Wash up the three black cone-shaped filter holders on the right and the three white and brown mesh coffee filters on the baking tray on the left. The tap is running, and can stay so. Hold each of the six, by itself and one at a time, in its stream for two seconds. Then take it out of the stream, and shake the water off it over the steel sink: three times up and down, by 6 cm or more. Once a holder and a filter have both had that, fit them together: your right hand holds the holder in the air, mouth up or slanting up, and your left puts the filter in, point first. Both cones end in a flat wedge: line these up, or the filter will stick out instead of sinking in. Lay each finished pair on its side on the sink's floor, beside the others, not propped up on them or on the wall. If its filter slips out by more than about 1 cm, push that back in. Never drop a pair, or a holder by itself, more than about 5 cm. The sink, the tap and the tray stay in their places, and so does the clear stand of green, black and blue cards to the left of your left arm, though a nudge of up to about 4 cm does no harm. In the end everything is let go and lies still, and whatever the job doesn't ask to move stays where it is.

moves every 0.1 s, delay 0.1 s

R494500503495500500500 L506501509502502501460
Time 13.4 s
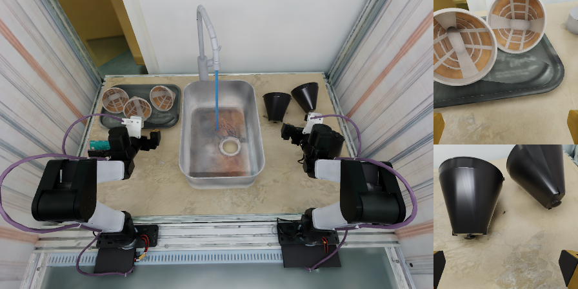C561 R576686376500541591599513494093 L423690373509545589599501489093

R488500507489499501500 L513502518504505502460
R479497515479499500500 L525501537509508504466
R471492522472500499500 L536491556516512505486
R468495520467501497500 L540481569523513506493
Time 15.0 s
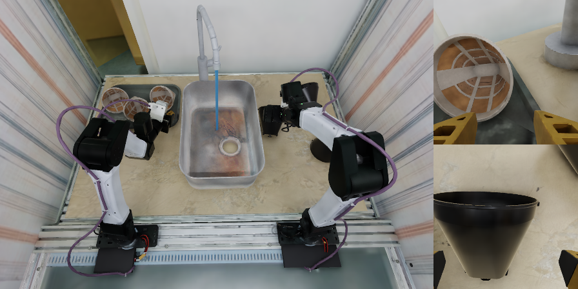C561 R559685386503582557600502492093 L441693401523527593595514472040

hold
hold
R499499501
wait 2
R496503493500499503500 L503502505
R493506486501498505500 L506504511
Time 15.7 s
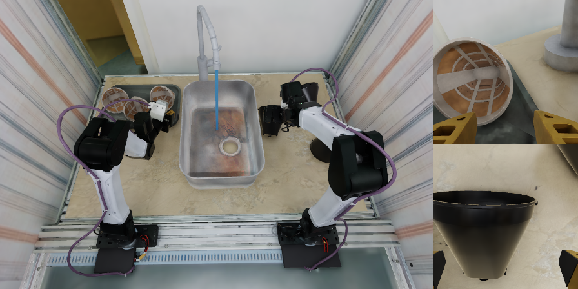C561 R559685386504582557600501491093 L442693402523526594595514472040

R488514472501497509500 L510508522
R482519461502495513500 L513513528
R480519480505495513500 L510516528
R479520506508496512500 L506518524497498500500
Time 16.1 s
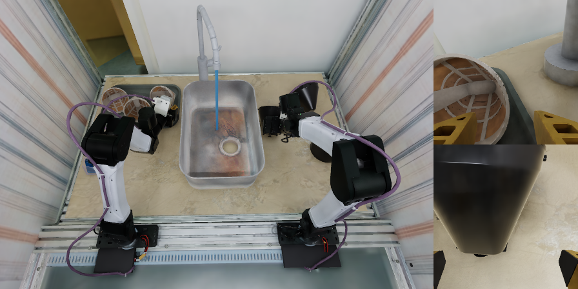C561 R558695374500586551600505492093 L447693411526522594594515470040

R482517523509497510500 L502517516496498501500
R486522523507497507500 L500516512495498501500
R489519517505497506500 L498513506495497501500
R490513515505498505500 L497511503495497500500
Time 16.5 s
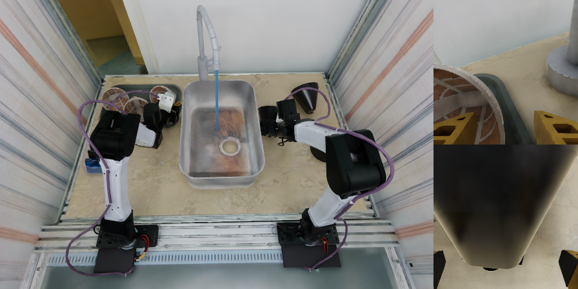C561 R555702380496584554599509493093 L448695416527522594594515470040

R491510513505498505500 L496511499495497500500
R492509513504498505500 L496512499495497501500
R492504511504498504500 L496511499496497501500
R492499509504498504500 L496511499496497501500
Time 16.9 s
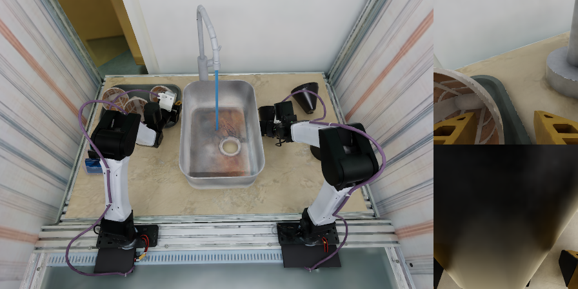C561 R555706382496584554599509493093 L449696416527523594594515470040

R493494508505498505500 L496510499496497500500
R493493508505498505500 L496507499497498500500
R493494508505498504500 L497503500
R493494507504498504500
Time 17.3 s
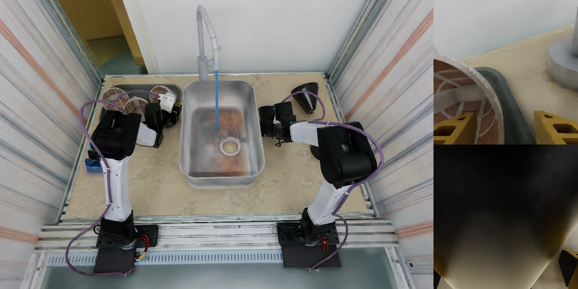C561 R554706382496584555599510493093 L448698416525526593594515471040

R494495506504498504500
R494495506504498504500
R494495505504498504500
R495497503502498503500
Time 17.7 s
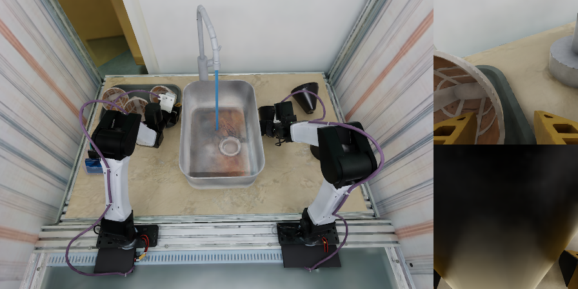C561 R554705384494582557599511494093 L448699416524527593595514471040

R495499501
R496500499
R496500499
R496500499
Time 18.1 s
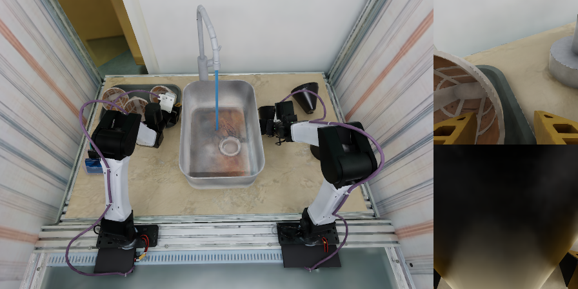C561 R554705384493581558599512494093 L448699416524527593595514471040

R496500499
R496500499
R496500499
R497500499
R497500499
R497500499
R497500499
R497500499
R498500499
R498500499
R498500499
R498500499
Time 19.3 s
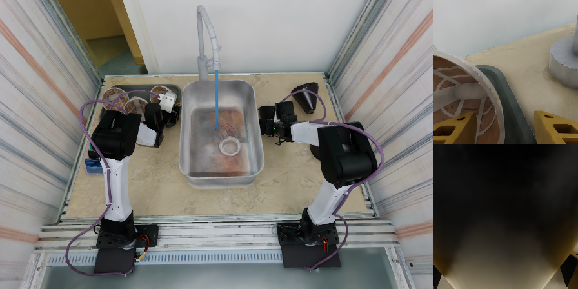C561 R554705385492581558599513495093 L448699416524526593595514471040

R499501498
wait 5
R499501499500500500460 L500499500500500500460
R499500499500500500460 L500499500500500500460
R507501499499502498460 L500499500500500500483
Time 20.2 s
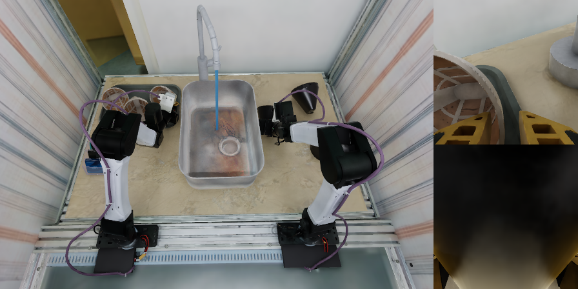C561 R551705385489581558599515497082 L448698416524526593595514471010

R508502499499503498460
R508502499499503498460
R508502499499503498490
R511489497499502498490 L499486496
R514477495499502498490 L499474492
R516451495501498499490 L497449486499506504497
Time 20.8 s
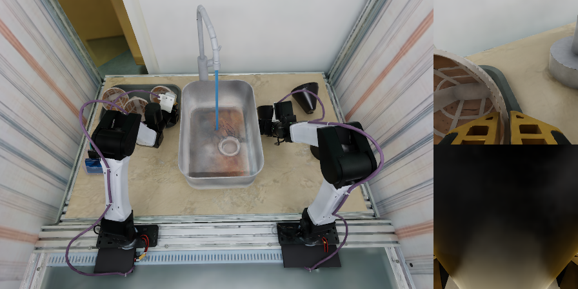C561 R551704384489581558599515498082 L448698416524527593595514471003

R518426496504494499490 L495426479498511507497
R516408503509488499490 L496411474498519510497
R514403508512483498490 L497414470496525513497
R509412507513478497490 L505430463493529515497
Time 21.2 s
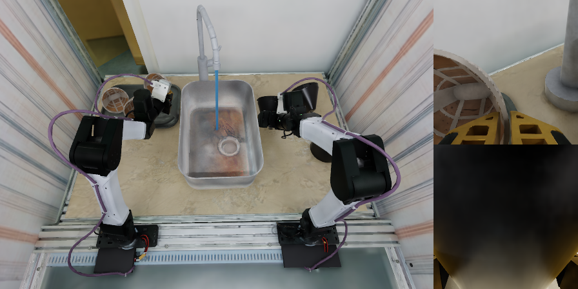C561 R550684384478576562597521509082 L445674413531526592591519464003

R505421504512476496490 L514441458490532516497
R493437503513472495490 L531455445488531516497
R483446504514470495490 L542461437488530515497
R475460506515468495490 L555476431487528515497
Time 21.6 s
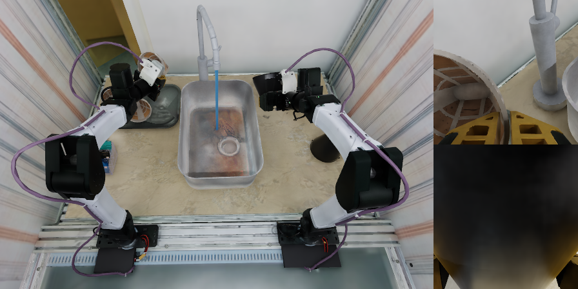C561 R543659388456563564589521540082 L447649405547533582577530444003

R471471509515468495490 L567488429487528515497
R478486510511473495490 L574501431488528515497
R486494509508479494490 L571509434488527515497
R501498507504489494490 L566511441490525514497
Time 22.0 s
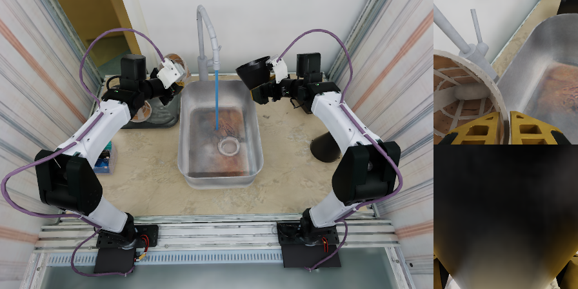C561 R529647390432551553567512573082 L473644385564549560550532420003

R510499506503497494490 L561510446493524514497
R515503505500501494490 L548513458495519513497
R517506506499504494490 L537519469494515512497
R518506507499505494490 L517522482494508510497
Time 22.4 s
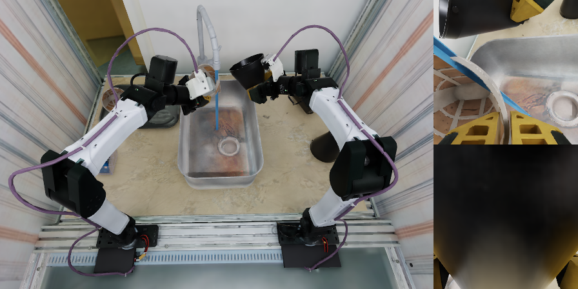C561 R527646389428549549561510579082 L494643371571556542526534410003

R519506508499506494490 L504518491495504508497
R517506508499506495490 L496512495497501506497
R516506508498506495490 L497507497498501504497
R514507507498505496490 L497506497499501503497
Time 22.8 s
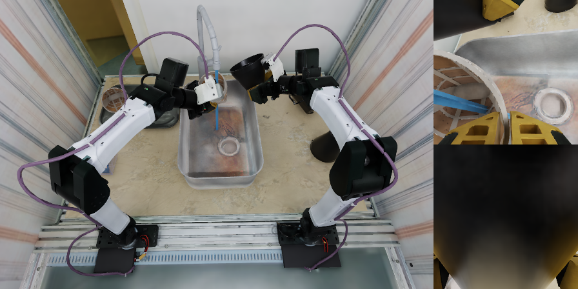C561 R529646390430551550562508578082 L495646369569561538523532408003

R509505505499504497490 L498506497499501503497
R503503501 L498506498
L499505498
L499503499
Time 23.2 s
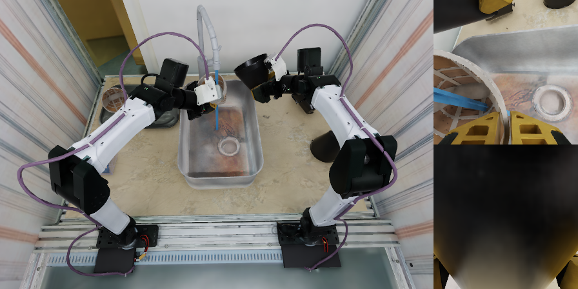C561 R532647392434554552565507576082 L495647368568562538522532408003

R498499499
R498499499
R498499499
R499499499
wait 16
L494499490
L489498479500500502497
L478493458501500503497
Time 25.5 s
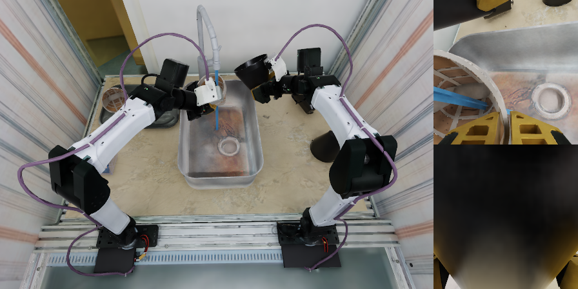C561 R532648391434554552565507575082 L494649368568564537521531407003

L467482440503500504497
R489503497502496500490 L463470429504501504497
R479508494504492499490 L463466427504502504497
R461515489507485498490 L469479440502501504497
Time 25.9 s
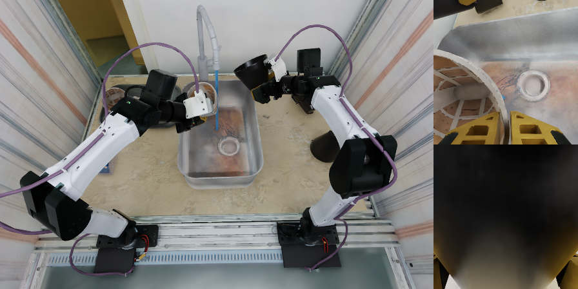C561 R531649391433554551565508576082 L486642353566564539521535409003

R444519485511478498490 L473496452498501506497
R436521484514474498490 L482456470496500506497
R436525487515474498490 L488407482495500505497
R449525493513479498490 L493411489498500503497
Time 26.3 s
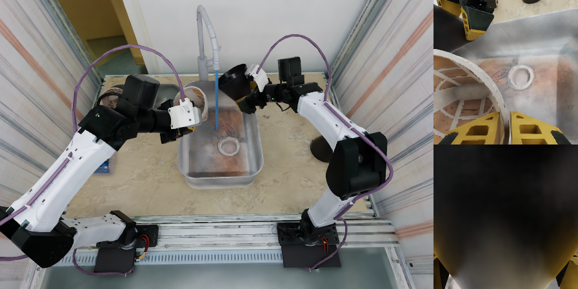C561 R512654383423551538544499590082 L480623342565565540519537409003

R461524497511483498490 L492456485497500503497
R478516501508490499490 L486571478488500508497
R489509504506495500490 L490633484488500508497
R495508504503497500490 L493608489494500504497
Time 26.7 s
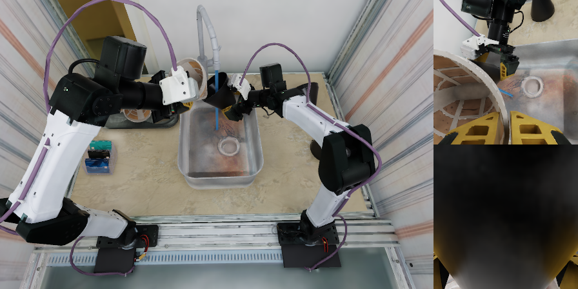C561 R503658381419549532532491594081 L478629338562570535518531407003

R496508504 L502536501506500497497
R497509503 L512421515516501490497
R497510504 L509366509514501491497
R497509503 L504385502509501494497
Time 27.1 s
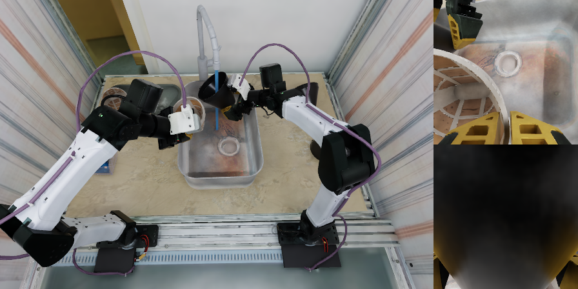C561 R502658382418548532531490595081 L478633339561570536518532407003

R498505502 L496449489
L489570480488501507497
R499498501 L492634485487501508497
R499497501 L495609489493501504497
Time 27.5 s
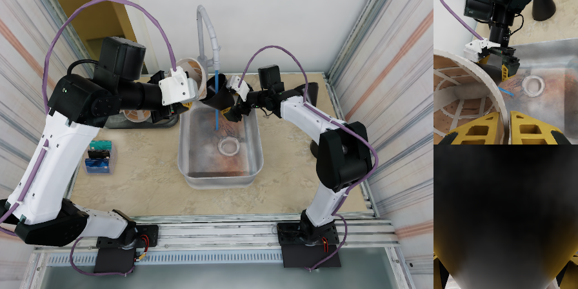C561 R502661382418549531530491595081 L479620340563566540519537409003

R499498501 L502536500505501497497
R499498501 L512421514516501490497
R499498501 L509365509514501491497
R499498501 L504385502509501494497
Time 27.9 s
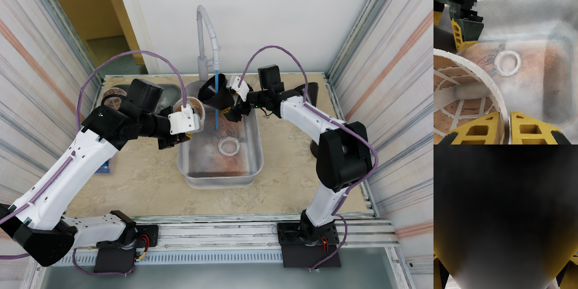C561 R502661382418549531530491595081 L479624341562568539519535408003

R499497501 L496450489
R500497501 L490571480488501507497
R500497501 L493635485487501508497
R500498501 L495609489494501504497
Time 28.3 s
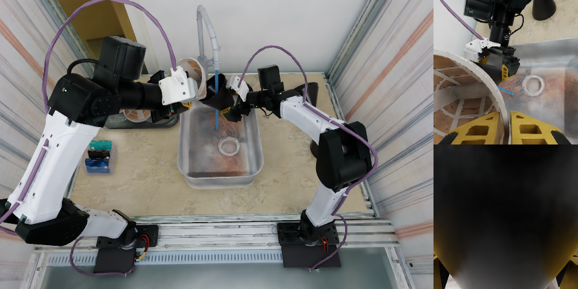C561 R502661382418549531530490595081 L478629338561571536518532407003

L503536499505501496497
L512473514516501489497
L509469509514502490497
L504478501509502494497
